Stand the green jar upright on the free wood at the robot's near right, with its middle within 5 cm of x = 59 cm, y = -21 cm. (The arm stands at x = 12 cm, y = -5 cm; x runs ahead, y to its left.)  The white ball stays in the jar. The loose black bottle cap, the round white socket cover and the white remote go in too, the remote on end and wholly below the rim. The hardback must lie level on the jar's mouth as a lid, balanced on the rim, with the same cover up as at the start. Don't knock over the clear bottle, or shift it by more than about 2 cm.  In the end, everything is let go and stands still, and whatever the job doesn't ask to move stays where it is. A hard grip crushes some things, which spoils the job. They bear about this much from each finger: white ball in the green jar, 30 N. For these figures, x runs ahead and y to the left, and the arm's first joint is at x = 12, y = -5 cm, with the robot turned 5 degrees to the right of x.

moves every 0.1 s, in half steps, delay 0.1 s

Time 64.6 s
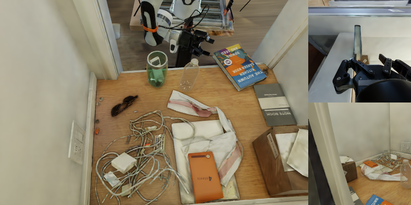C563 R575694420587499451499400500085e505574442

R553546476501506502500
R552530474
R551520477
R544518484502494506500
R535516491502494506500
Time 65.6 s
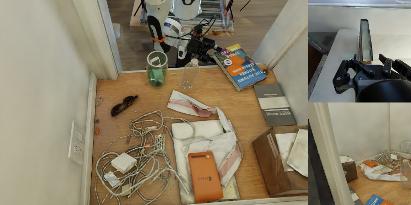C563 R585698413585497447497400502083e505583436

R508514512504496505460
R506512510504496505460
R506508508503496503460
R502504506501498502460
R500500503501498502460
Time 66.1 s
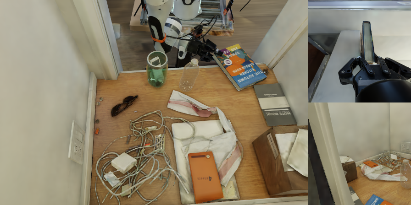C563 R587700414586500449500400500033e506583436

R497498500500500500466
R497496500500500500469
R497496500500500500469
R497496500500500500469
R497496500
R497496500
R497496500
R497496500
R486466502
R471436503
R467396505500496500490
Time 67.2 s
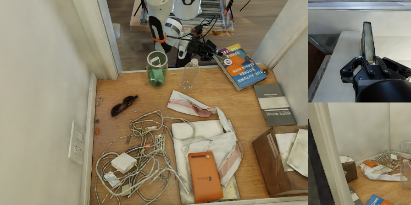C563 R586700415586501448501400500031e507579437

R469360503500492497490
R481326503499486496490
R494350505498486494490
R498340510498484494490
R503334513496482493490
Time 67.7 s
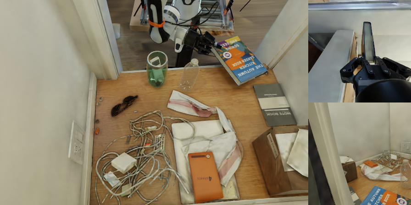C563 R580682414588503452503400499031e514560449

R505320515496478493490
R505354512498482494490
R502348511499482496490
R498342513499480496490
R465348509498492494490
